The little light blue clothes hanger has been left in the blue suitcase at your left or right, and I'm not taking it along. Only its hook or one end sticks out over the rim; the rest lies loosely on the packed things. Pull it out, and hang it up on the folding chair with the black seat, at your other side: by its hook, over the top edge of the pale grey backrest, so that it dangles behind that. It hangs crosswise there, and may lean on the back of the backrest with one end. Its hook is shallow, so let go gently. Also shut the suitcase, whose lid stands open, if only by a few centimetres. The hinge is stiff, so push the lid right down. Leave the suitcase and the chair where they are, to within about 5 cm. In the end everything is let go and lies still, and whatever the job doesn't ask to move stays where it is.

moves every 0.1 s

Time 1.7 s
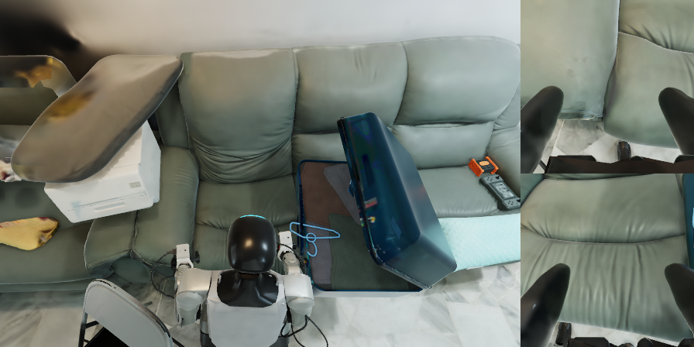C557 R518804363475559577597515520078e531758286 L421811349481568571598510517078e443749285

R502500500501498494460
R503500501501496489460
R505499501502494483466
R506498501502493480485
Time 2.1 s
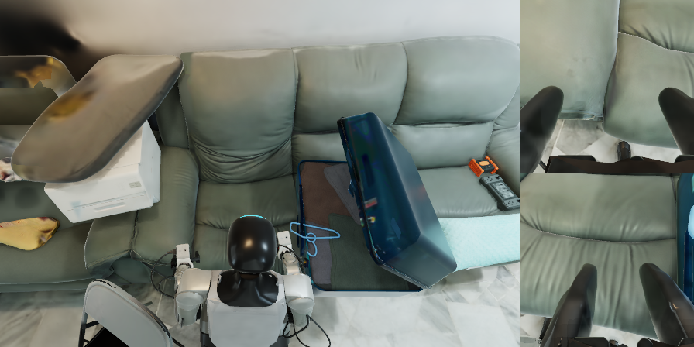C557 R519804363479561576597502525033e533758286 L421811349481568571598510517078e443749285

R509496502503492476494
R510495502503491473500
R513494502504490471500
R514493502504490470500
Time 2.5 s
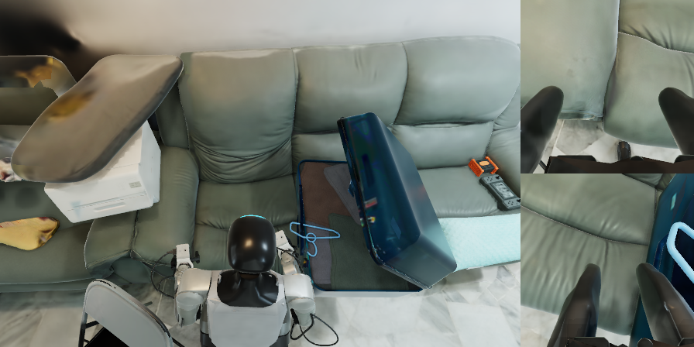C557 R523803363490564576589471535029e536757287 L421811349481568571598510517078e443749285

R515492502503490470500
R516492502503490470500
R517492501503490470500
R517492501503490470500
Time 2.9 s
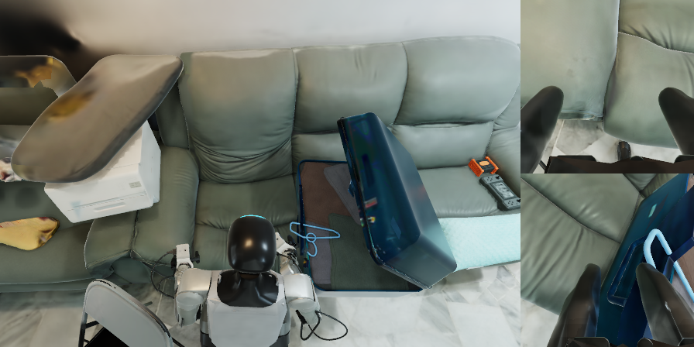C557 R528801363502564577568442546029e540757288 L421811349481568571598510517078e443749285

R516491501503491471500
R515491501503492472500
R513492500503493476500
R512493500503494480500
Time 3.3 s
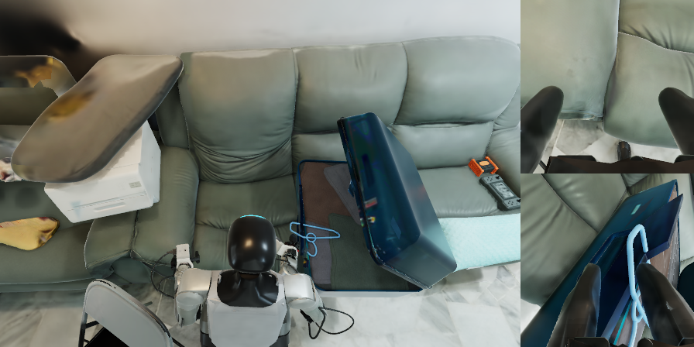C557 R532799362512560579543425550029e543756289 L421811349481568571598510517078e443749285

R509495501502496485500
R508495502502497488500
R506496502501499492500
R505497501501500496500
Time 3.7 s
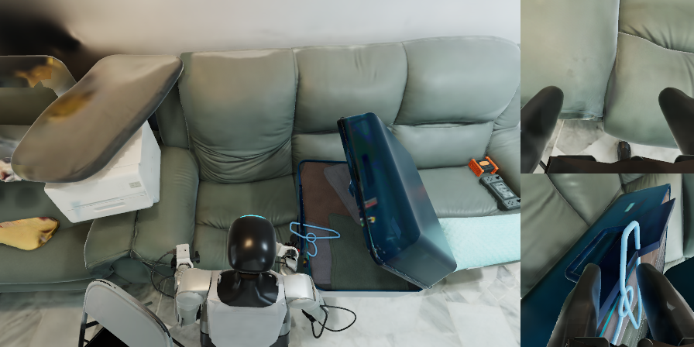C557 R533798362516558580532420551029e544755290 L421811349481568571598510517078e443749285

R504498501
R504498502
R504498502
R504498502
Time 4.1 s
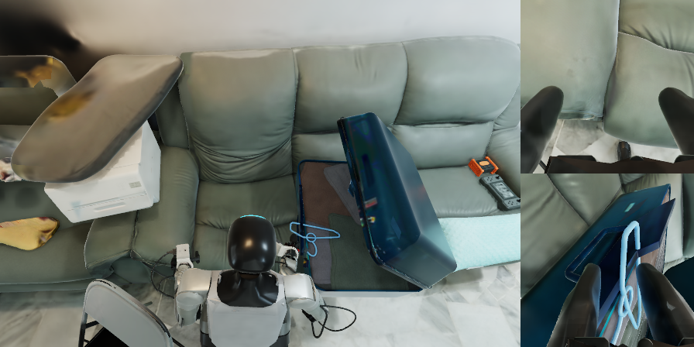C557 R533798362516558580532420551029e544755290 L421811349481568571598510517078e443749285

R504498501
R504498501
R503499501
hold
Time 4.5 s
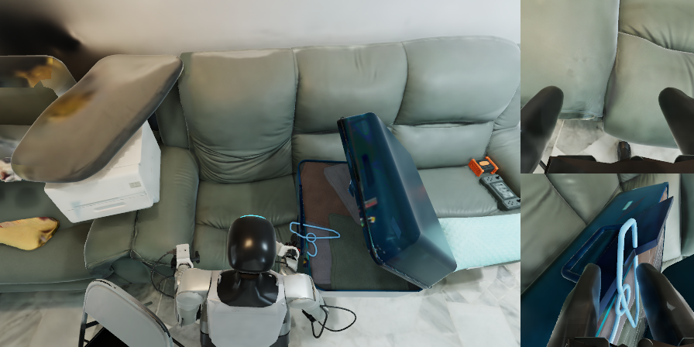C557 R534798363517557580531420550029e544755290 L421811349481568571598510517078e443749285

hold
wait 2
R502504508500499500500
R503507516500498500500
R502507513
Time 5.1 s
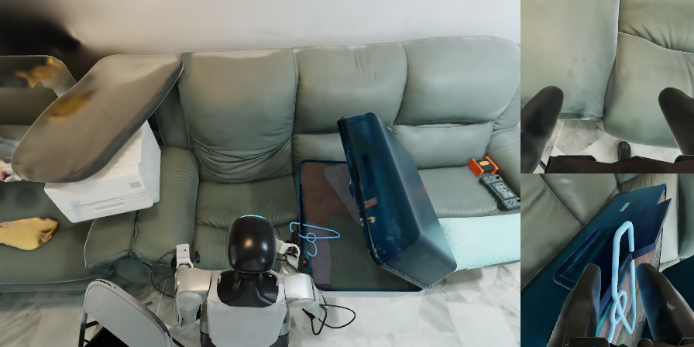C557 R535799366516556581530419550029e544755293 L421811349481568571598510517078e443749285

R502509511
R502508511499499501500
R502508513
R501508510
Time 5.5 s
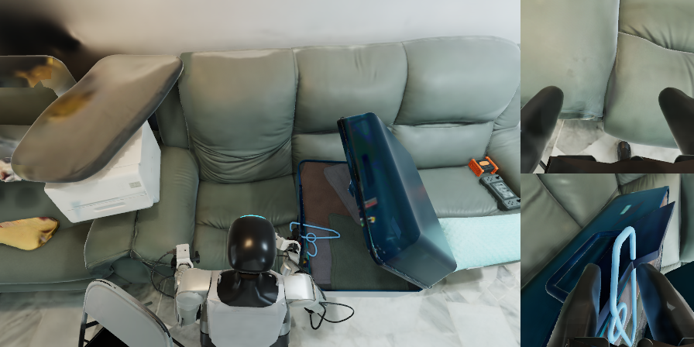C557 R536801370515556581528419551029e543755296 L421811349481568571598510517078e443749285

R501506508
R500505506
R500505507
R500505507
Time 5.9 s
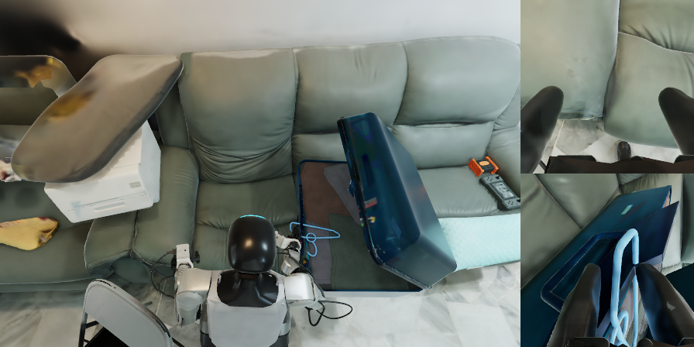C557 R537803372515557581528419551029e543756298 L421811349481568571598510517078e443749285

R500505508
R500504505
R499502503
R499500500
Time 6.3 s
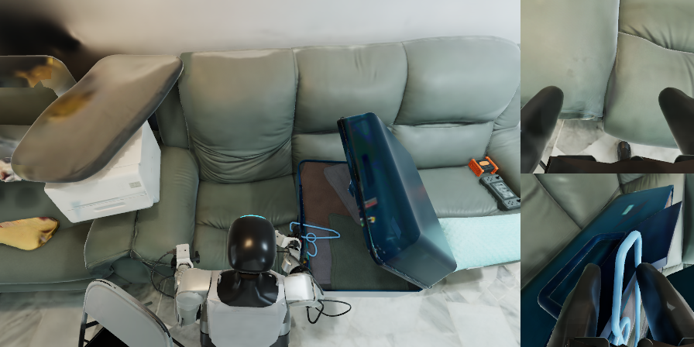C557 R537804374515557581528419551029e542756300 L421811349481568571598510517078e443749285

R498499501500500502470
R498499501500500502470
R499500501500500502485
R499500501500500502494
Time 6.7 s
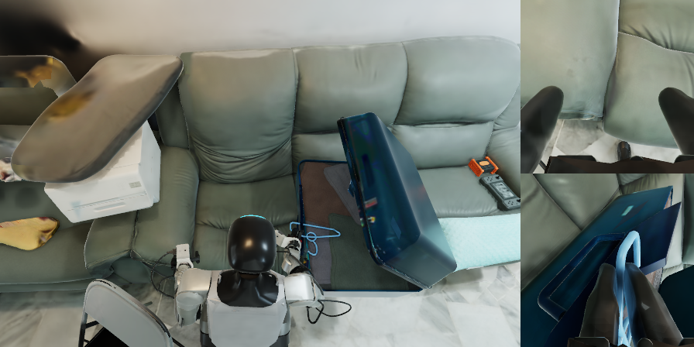C557 R537804374515557581529419551006e542756300 L421811349481568571598510517078e443749285

R499500501500500501494
R499500500500500501494
hold
hold
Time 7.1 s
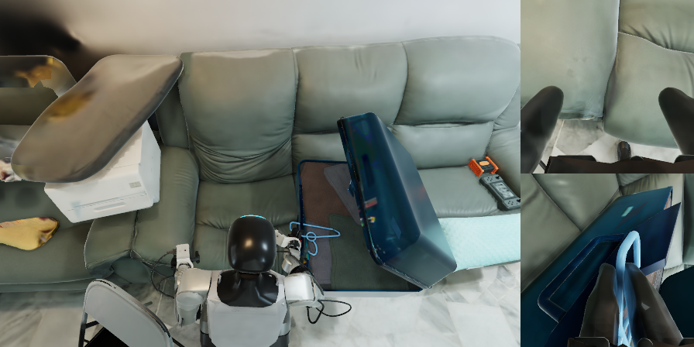C557 R537804374514557581529419551006e542756300 L421811349481568571598510517078e443749285

hold
hold
R497496501 L504496503500501497461
R494492501 L508492506501503493461
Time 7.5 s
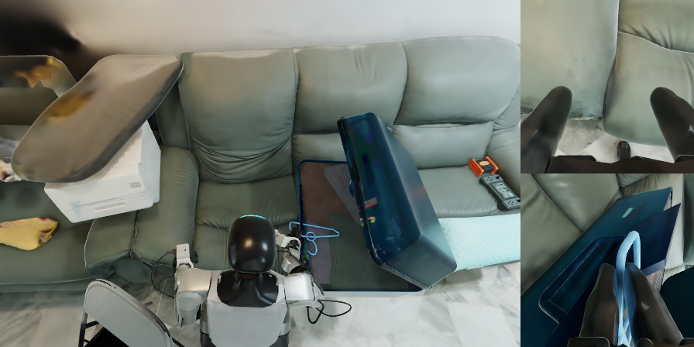C557 R536803374514557581531420551006e542756300 L421811349483569571598508516055e443749285

R491485503502500503494 L512487509501504489475
R487480506504500506494 L514485510502504488494
R484474508507499510494 L517483511502504485500
R484469510508500513494 L520481513502505483500
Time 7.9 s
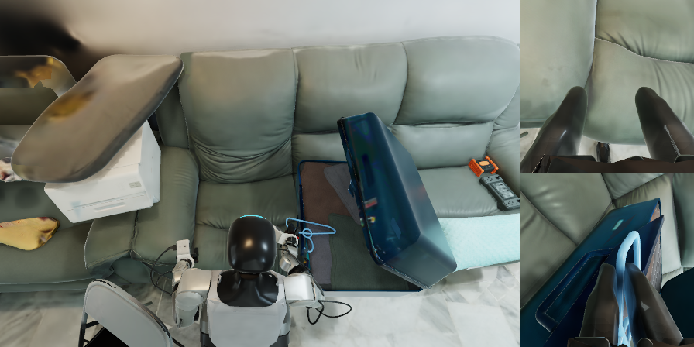C557 R531796376509554584537420547006e542756299 L427806353498569572599492510040e441748284

R483464511510499519494 L522479514502505482500
R484460513512499522494 L524478514502505481500
R487458512513498525494 L526476515503505481500
R490457511513498527494 L527476515503505481500
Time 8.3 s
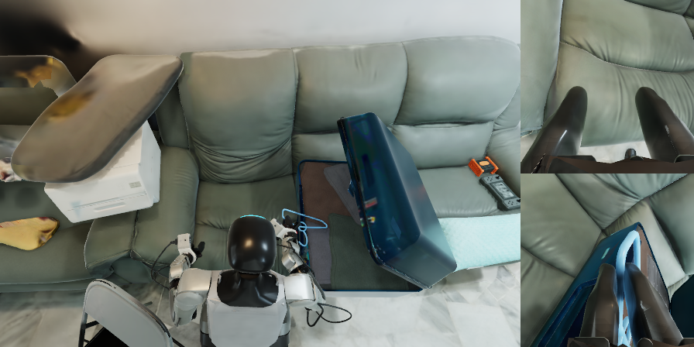C557 R526783380495542591557427537006e544755297 L436800357517567573595471504040e440748285

R493458508513497528494 L528476515503505481500
R496459506513497528494 L528476514503505481500
R500460504513497528494 L529476514503505481500
R503460503513497528494 L529476514503505480500
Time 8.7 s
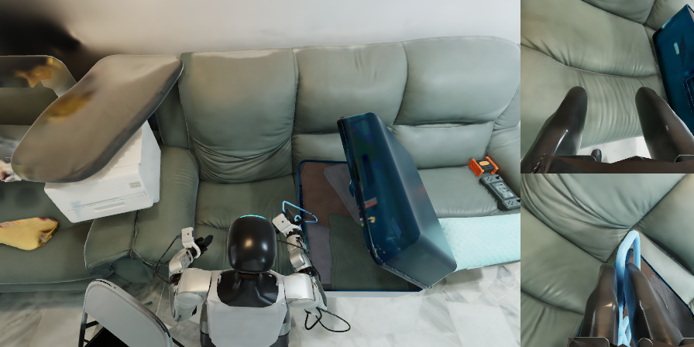C557 R525771382481525595578445530006e545755294 L446793361536559572586450498040e439748288

R505462501512496529494 L530475514503505480500
R506463500512496529494 L530475513503504480500
R508466499511496529494 L530475513503504480500
R509468498510496529494 L531474514503505480500
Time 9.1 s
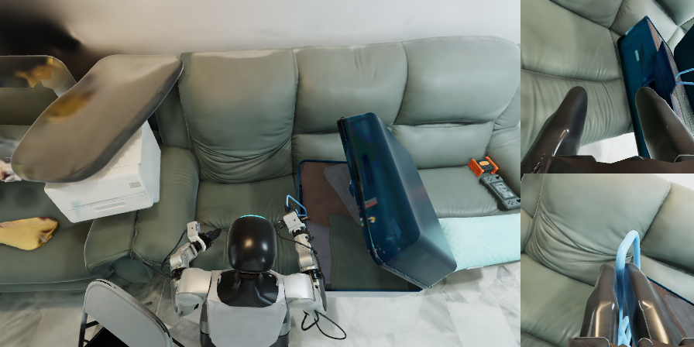C557 R527758382471503596591470528006e545755292 L457785366552547571573432492040e440749292

R510470498509495529494 L531473513503505480500
R510471498509495530494 L530474512502504480500
R510473498508495530494 L530473512502504480500
R509473498509494530494 L530473513502505480500
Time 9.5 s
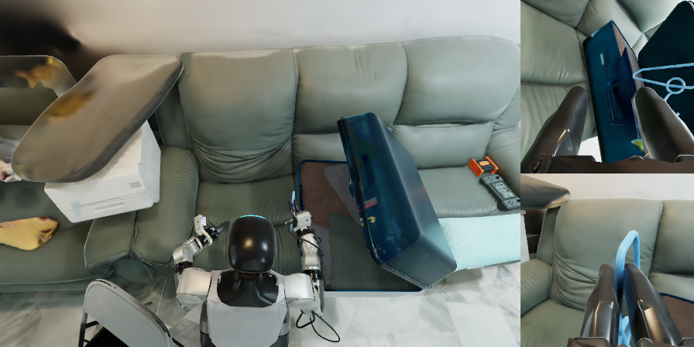C557 R529749382468483593595500532006e543756292 L467777370565532569555418487040e443750297

R508475499508494529494 L530472513502505479500
R508476500508494529494 L530472513502505479500
R506478501507493529494 L530471512502505479500
R506479501507493530494 L529470512503505480500
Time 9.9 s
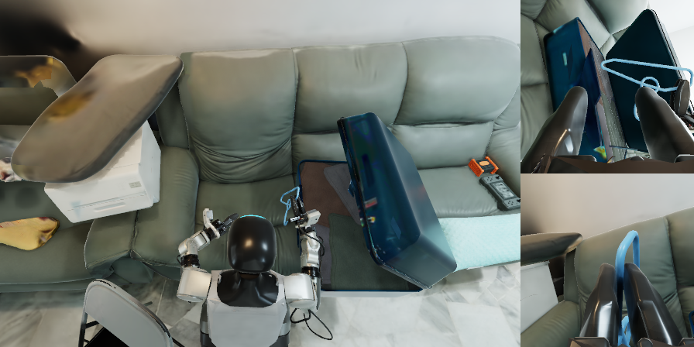C557 R531741382471463588587529540006e540757295 L477768374574515566534407484040e446750303

R504481502506493530494 L528469512503506480500
R502483503505492529494 L528468513503506479500
R500484505505492529494 L527467513502506479500
R498485506505491529494 L527466513502506479500
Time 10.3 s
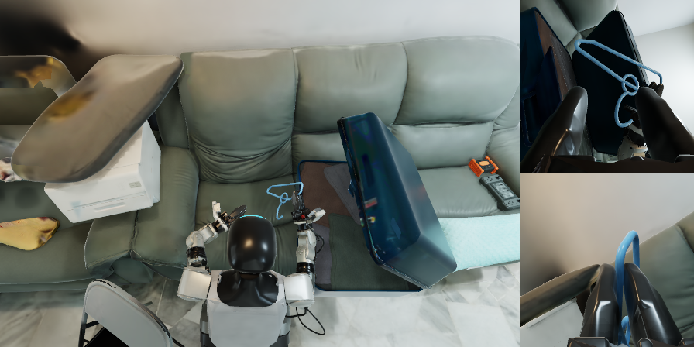C557 R532734383480448583568553550006e535758299 L487759378579496561511403480040e450749310

R496487508505491529494 L525465513502506480500
R494488508505491529494 L525465513502506480500
R493489509504491527494 L522466512502506481500
R492490509504491525494 L521468511502506482500
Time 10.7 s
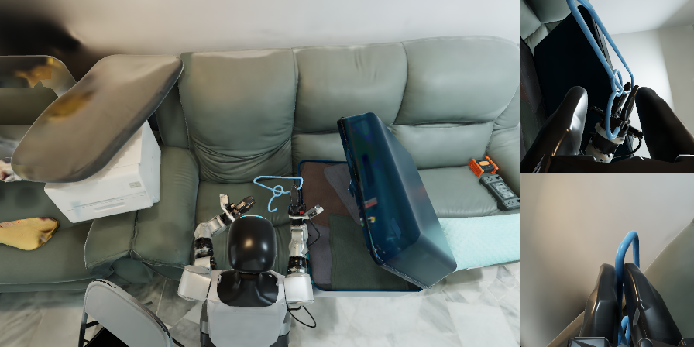C557 R531730387493439579542569558006e529758304 L495749383580478556488403479040e454746317

R492491508504492521494 L517472510502505484500
R491493507503493517494 L515474508502504486500
R492495505502494512494 L510479506502503490500
R492495504502495510494 L508482505502502492500
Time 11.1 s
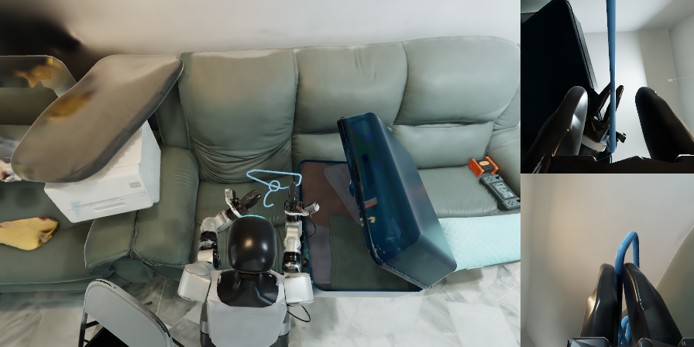C557 R530729389501436577525574562006e525757307 L499743385578468553475405480040e456744322

R493496502502496506494 L506486503502502495500
R493496501502497503494 L504488503502501496500
R494497500 L503490501502501497500
R494496500 L503490501503501498500
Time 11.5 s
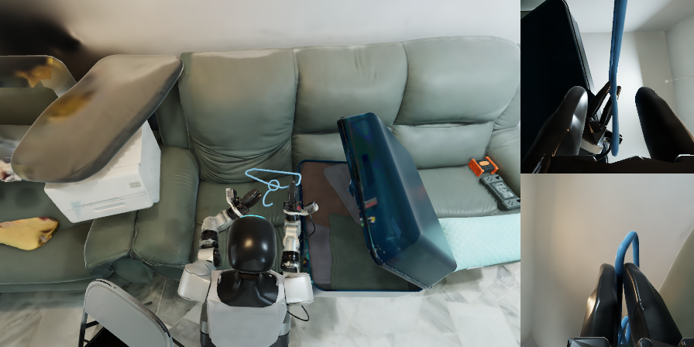C557 R530729389502435576521575563006e525757308 L499742386578466553473406480040e456743323

R494496500 L503489501503501498500
R494496500 L503490501502501498500
R495497500 L502493501
R496498500 L502495500
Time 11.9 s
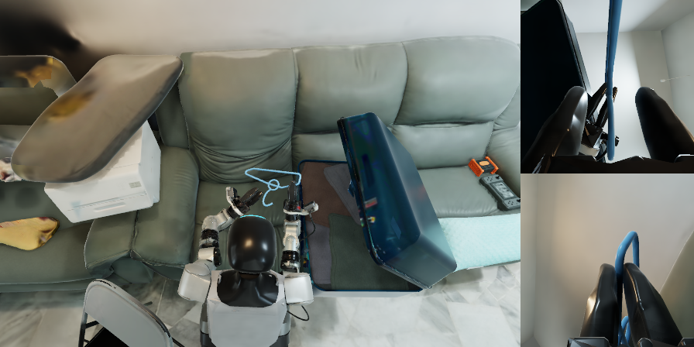C557 R530728389502435576521575563006e525757308 L499740386577464552471407479040e457743323

R497499500 L502497500
R498499500
hold
hold
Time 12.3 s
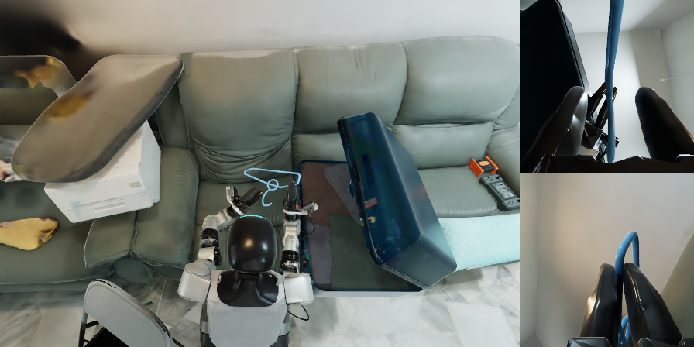C557 R529728389502435576520574564006e525757308 L500740386577464552471407478040e457742324

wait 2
L507496503
L514493506
L511495506
L509498507
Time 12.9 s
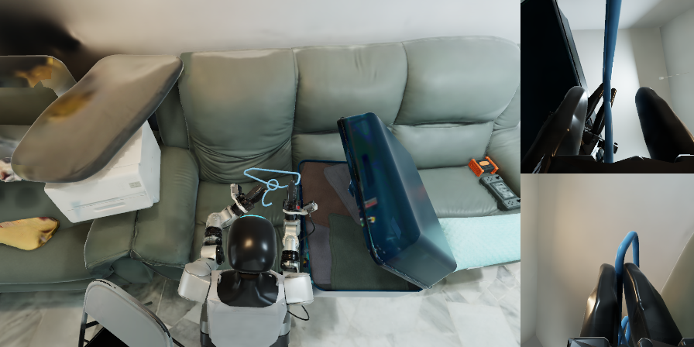C557 R529728389502434576520574564006e525757308 L504737387578463551470407478040e459741325

L509499507499499501500
L510498507
L509499506
L506501505
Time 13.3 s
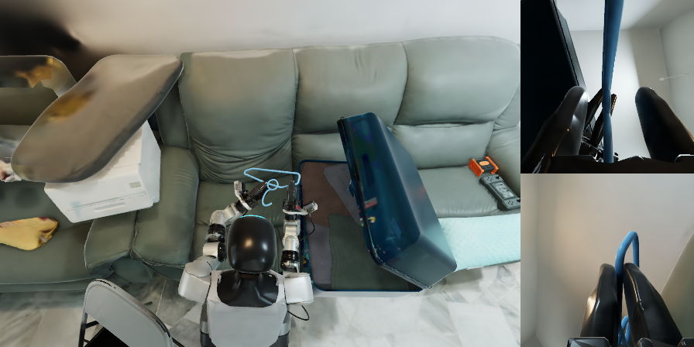C557 R529728389502435576520574564006e525757308 L508735389577463551470407478040e461739327

L505502504
L505502504
L506500505
L506500505
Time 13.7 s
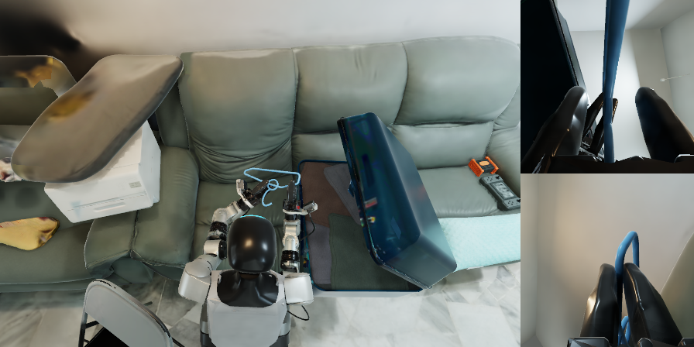C557 R529728389502435576520574564006e525757308 L510734391578463551470407478040e462738328

L504502503
L501504501
L499503500500499502460
L500503499500500502460
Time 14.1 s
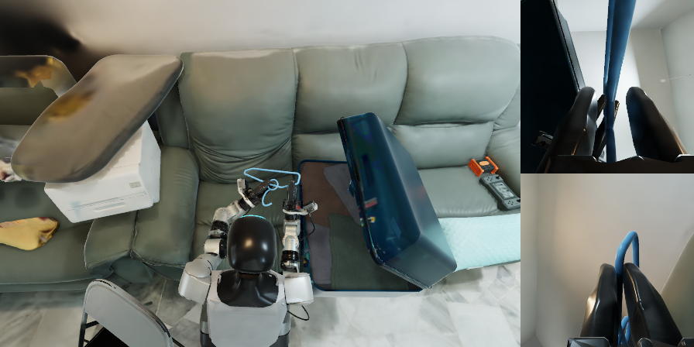C557 R529727389502434575520574564006e525757308 L510734391578464552471407478016e462737329

L499502500500500501475
L499502500500500500495
L499502500500500501495
L499501500500500501495
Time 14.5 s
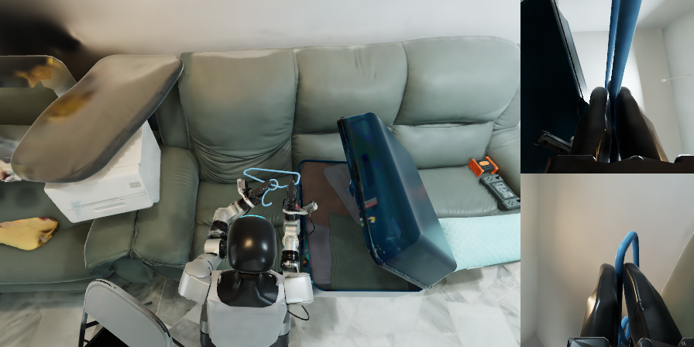C557 R529727389501434575520574564006e524756308 L510735391578464552471407478006e462737329

hold
hold
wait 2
R500501500500501500524
R500501500500501500524
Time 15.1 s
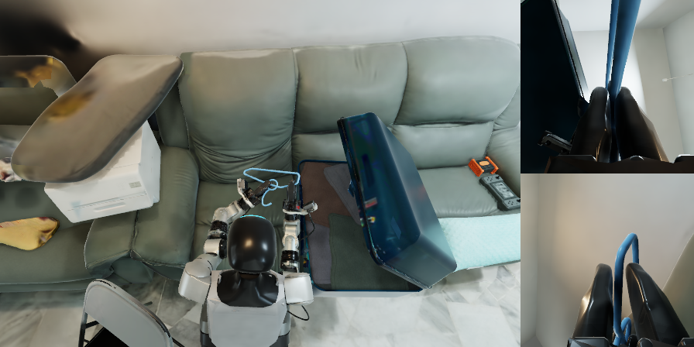C557 R529728389502434576520574564019e524756308 L510735391578464551472407478006e462738329

R500501500500500500517
hold
hold
hold
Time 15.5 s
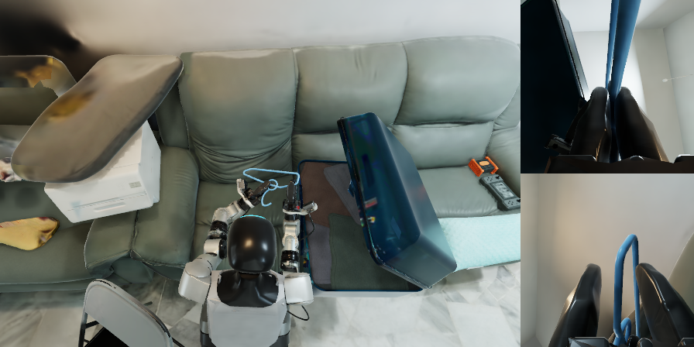C557 R529728389502434576520574564028e524757308 L510735391578464552472407478006e462738329

hold
R502504495
R504508490
R510510486
R515509485500500499500 L501501500
